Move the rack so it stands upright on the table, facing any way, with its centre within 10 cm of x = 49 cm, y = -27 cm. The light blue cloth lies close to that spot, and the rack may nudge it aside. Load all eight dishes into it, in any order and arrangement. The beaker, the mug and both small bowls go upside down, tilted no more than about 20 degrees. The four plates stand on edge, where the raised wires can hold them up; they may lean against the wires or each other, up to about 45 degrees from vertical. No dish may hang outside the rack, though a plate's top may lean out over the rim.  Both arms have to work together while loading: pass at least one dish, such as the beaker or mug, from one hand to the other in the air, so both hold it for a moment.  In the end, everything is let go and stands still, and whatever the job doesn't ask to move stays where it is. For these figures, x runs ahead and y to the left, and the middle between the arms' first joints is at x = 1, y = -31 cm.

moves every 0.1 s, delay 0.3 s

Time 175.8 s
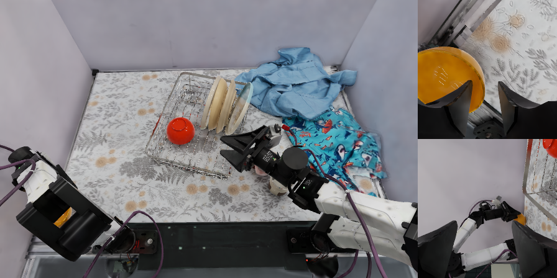C559 R506647337425500567500600500074 L377696313467594513568514572036

L500506497
L501506497
L502506496500500499464
L503505496500500499464
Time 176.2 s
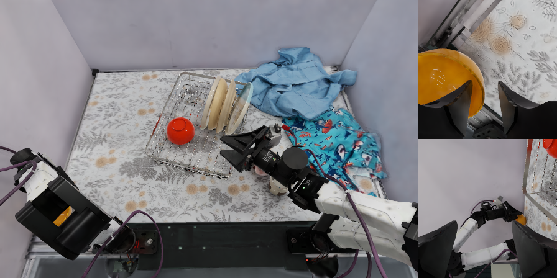C559 R506647337425500567500600500074 L377698313467594513568514572036

L503505496499500499477
L503504497
L503504498
L503504498
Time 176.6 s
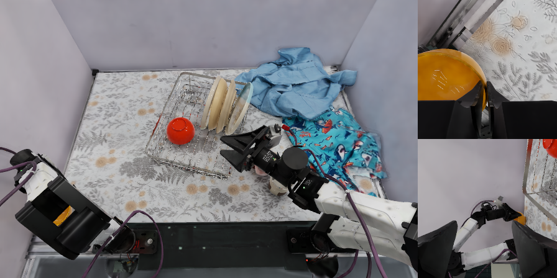C559 R506647337425500567500600500074 L377698312467593513568514572005

L503504498
L503504498
L503504498
L503504498
L503504498
L503504498
L503504498
L503504498
L503504498
L503504498
L503504498
L503504498
L503504498
L503492498
L502481498
L511469501501500494496
L519458505502500488496
L534450514504499483496
L548447521505498478496
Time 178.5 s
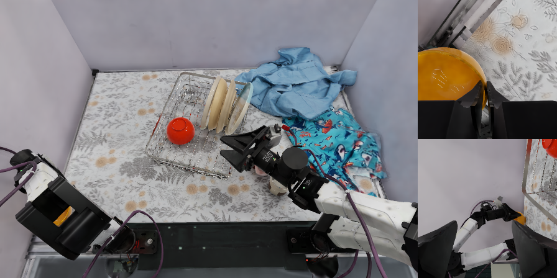C559 R506648337425500567500600500074 L378697312469594512569513571005

L557455521504497476496
L560463519503496476496
L557469515502495477496
L543476510500494482496
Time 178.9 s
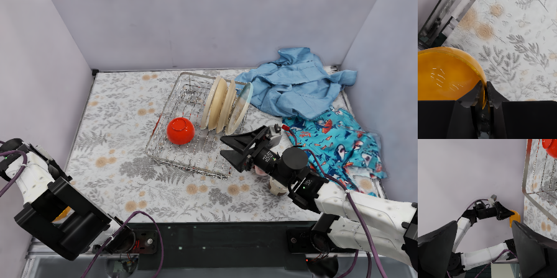C559 R506648337425500567500600500074 L384686317481597517571502570005

L540475512501494483496
L540473515501494482496
L544470519502495481496
L535474515502495485496
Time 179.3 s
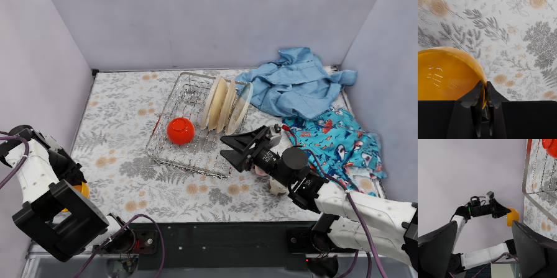C559 R506648337425500567500600500074 L398679322501598519569486571005

L537474515501495484496
L539473515501494483496
L545470520501495480496
L548468522502494479496
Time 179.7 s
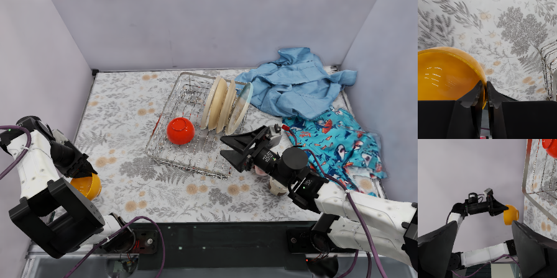C559 R506648337425500567500600500074 L407674327513597521565476572005

L549467522501493477496
L548467522500493477496
L549467522500493477496
L550467522499493477496
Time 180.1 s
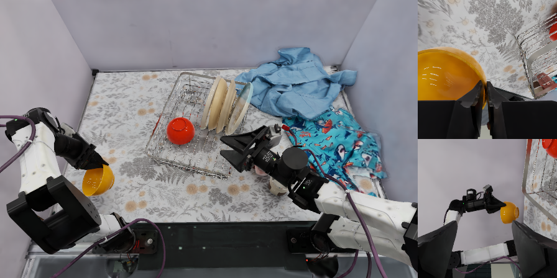C559 R506648337425500567500600500074 L417670332526594522559466573005

L549467520499493477496
L549466521498493476496
L549465521498493476496
L547466521498494477496
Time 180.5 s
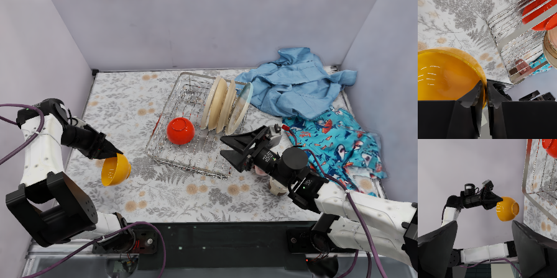C559 R506648337425500567500600500074 L429665339542588524550456575005

L548465521498495476496
L548464521497495476496
L547465520497496476496
L549465517496497476496
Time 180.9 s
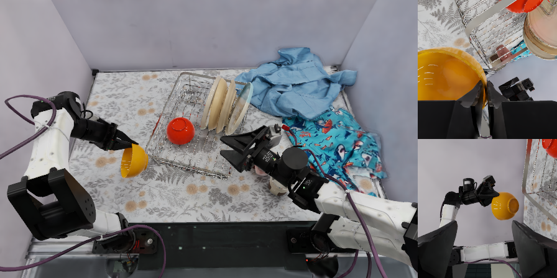C559 R506648337425500567500600500074 L442660344556579523539450578005

L550464514495498476496
L548466511494498477496
L550468506492500476496
L550470501491501476496
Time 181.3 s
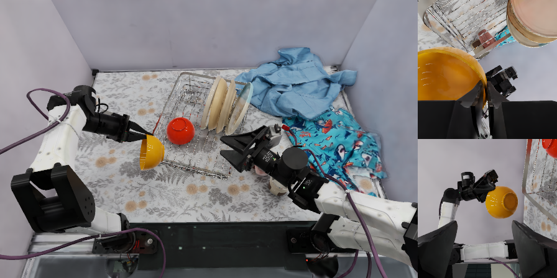C559 R506648337425500567500600500074 L456655349570568521527447580005

L549473497490502476496
L536476497492501481496
L530475496494501483496
L526474494496502485496
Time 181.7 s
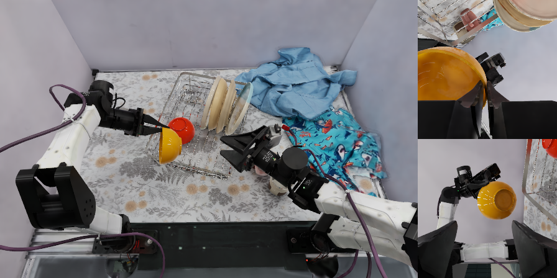C559 R506648337425500567500600500074 L467651351580558517521448583005

L527475490497503486496
L526474488498504487496
L522473489499503488496
L518474490499503489496
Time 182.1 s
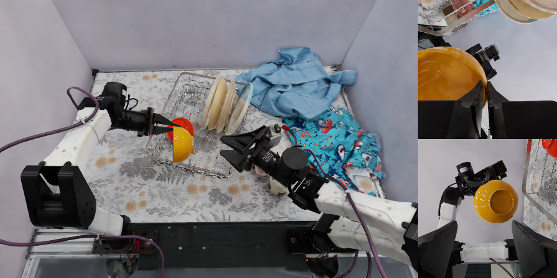C559 R506648337425500567500600500074 L477650350586550512516452586005

L516476491499503490496
L515477490499503490496
L514477490499503490496
L514476489499503491496
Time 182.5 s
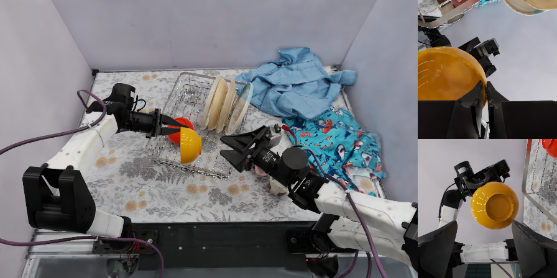C559 R506648337425500567500600500074 L481649349588546511514452587005

L512476490500503492496
L509477491500503492496
L506479491500503493496
L505480491500503494496
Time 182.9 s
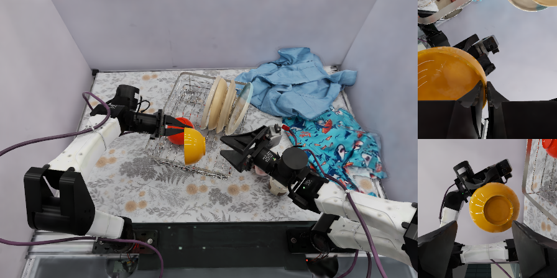C559 R506648337425500567500600500074 L484649349590543510513453587005

L505480491500503494496
L505480491500503494496
L504482492501503495496
L503486494501502496496
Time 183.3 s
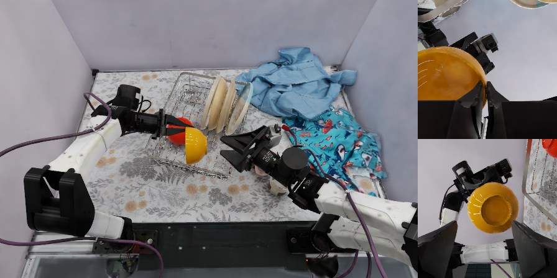C559 R506648337425500567500600500074 L485648349591541509512453587005

L501492498
L501496501
L500498502
L500499502
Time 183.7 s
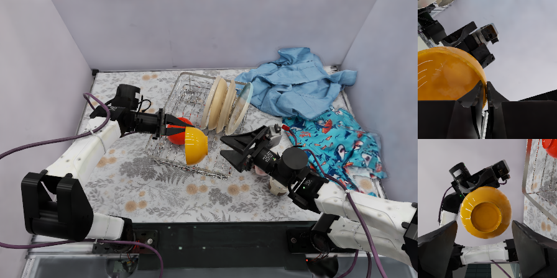C559 R506648337425500567500600500074 L486644346593537507512452587005

L500499502
L500499502
L500500502
hold
L500502501
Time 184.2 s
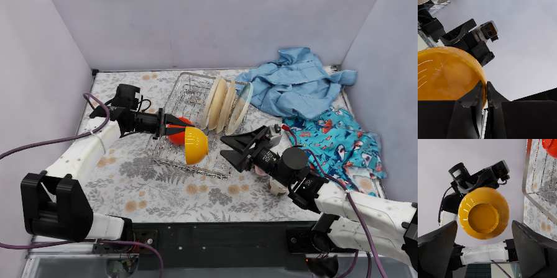C559 R506648337425500567500600500074 L486643346593536507512452587005

L500502501
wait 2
R494499500
R489498499500499500500 L500502501
R486498499
R487494502
R489487505502501502500
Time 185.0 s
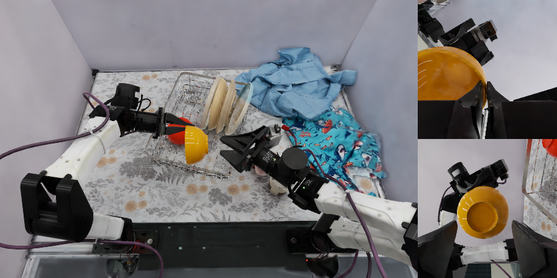C559 R505648336424501566501600499074 L486643346593536507512451587005

R489482506503501504500
R489480506503501504500
R489482505503501504500
R492481505504501504500
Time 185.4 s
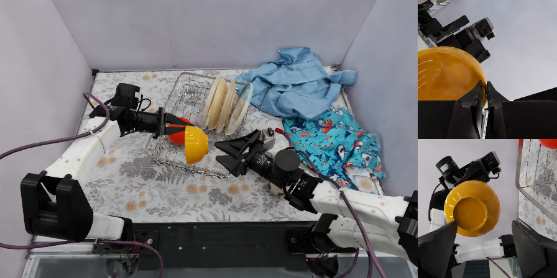C559 R502651335423505564504600497074 L486643346593536507512451587005

R494481505504502504500
R496481506504502505500
R497481505504502505500
R497481506504502505500
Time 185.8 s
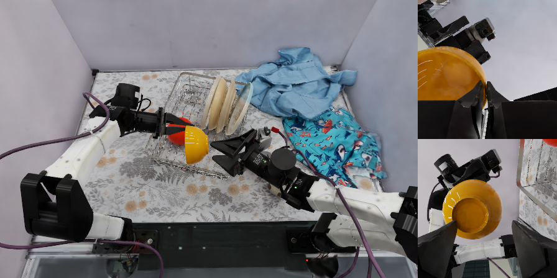C559 R500652335423505563504600497074 L486643346593536507512452587005

R498482506503502504500
R498484505503502504500
R499489503502501502500
R500496501
